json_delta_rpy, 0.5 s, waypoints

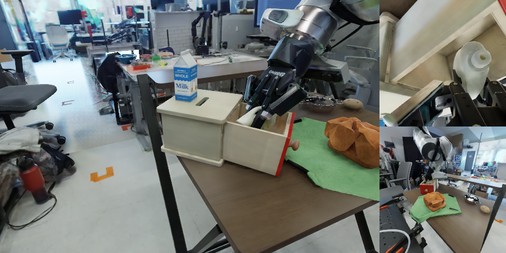R 585 205 92, -11 59 -80, -99 -5 9, 26. Camera 261 454 284, 84 -30 -46, -35 -94 -2

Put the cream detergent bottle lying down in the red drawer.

{"arm": {"position": {"x": 1.2, "y": -2.6, "z": -18.0}, "rotation": {"roll": -1.5, "pitch": -0.3, "yaw": 0.6}, "grip": 0.00}}
